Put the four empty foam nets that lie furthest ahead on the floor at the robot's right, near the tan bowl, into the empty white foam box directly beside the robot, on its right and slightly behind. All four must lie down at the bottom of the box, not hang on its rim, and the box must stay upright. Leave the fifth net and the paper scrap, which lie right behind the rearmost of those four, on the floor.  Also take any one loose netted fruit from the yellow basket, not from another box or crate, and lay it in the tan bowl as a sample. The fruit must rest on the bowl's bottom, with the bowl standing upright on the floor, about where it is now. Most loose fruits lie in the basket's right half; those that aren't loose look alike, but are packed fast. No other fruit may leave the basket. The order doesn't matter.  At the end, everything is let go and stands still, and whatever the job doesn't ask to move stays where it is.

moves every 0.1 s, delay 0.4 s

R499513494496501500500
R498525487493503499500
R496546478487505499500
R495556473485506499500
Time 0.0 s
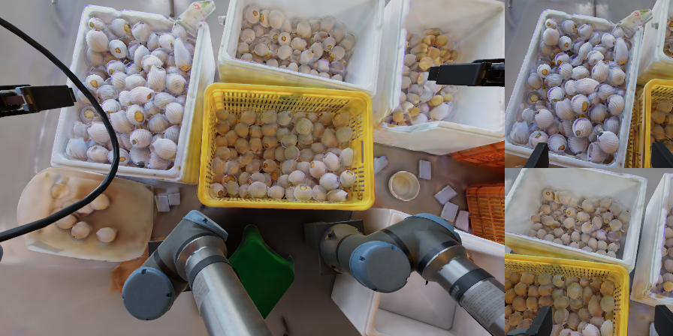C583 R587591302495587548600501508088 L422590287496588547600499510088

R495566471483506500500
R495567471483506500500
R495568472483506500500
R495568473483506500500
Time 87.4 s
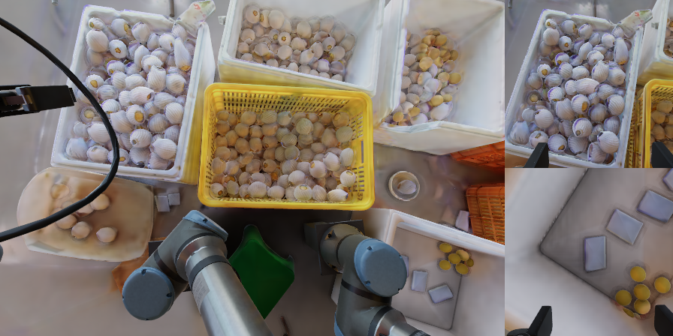C583 R717685140500600500471500596088 L422590287496588547600499510088

hold
hold
hold
hold
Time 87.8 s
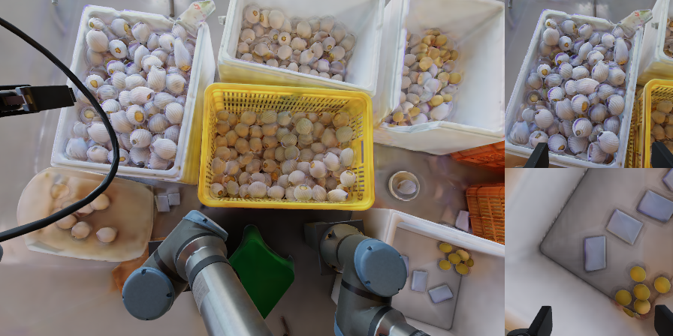C583 R717684140500600500471500596088 L422590287496588547600499510088

done
